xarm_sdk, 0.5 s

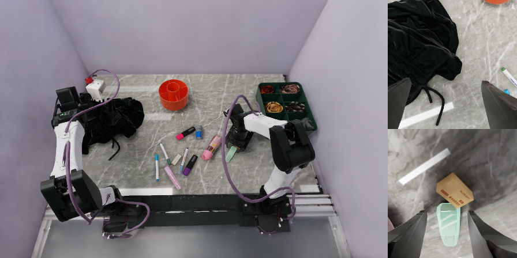R 269 -203 17, 13 -9 -99, -53 -85 1, 52. L 332 334 217, 73 -33 -60, -32 -94 12, 86. Camera -175 11 956, 50 -2 -86, -1 -100 2
right.set_servo_cartesian([269.0, -203.3, 17.3, 179.7, -9.2, -31.8])
right.set_gripper_position(509)
left.set_servo_cartesian([331.7, 334.5, 216.9, 168.4, -52.4, -9.8])
left.set_gripper_position(850)

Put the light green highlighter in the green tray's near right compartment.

right.set_servo_cartesian([268.0, -205.3, 16.2, 179.7, -9.1, -32.1])
right.set_gripper_position(517)
